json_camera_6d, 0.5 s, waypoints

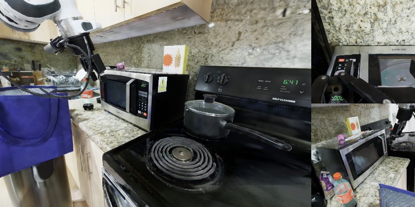R -225 -90 514, 25 83 50, -73 -18 66, 87. Camera 313, 6 -96 -27
{"arm": {"position": [-0.225, -0.090, 0.514], "rotation": [-0.636, 0.530, -0.561, -0.731, -0.182, 0.657], "gripper": 0.087}}

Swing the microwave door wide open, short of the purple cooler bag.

{"arm": {"position": [-0.165, -0.073, 0.552], "rotation": [-0.597, 0.631, -0.495, -0.749, -0.218, 0.625], "gripper": 0.087}}
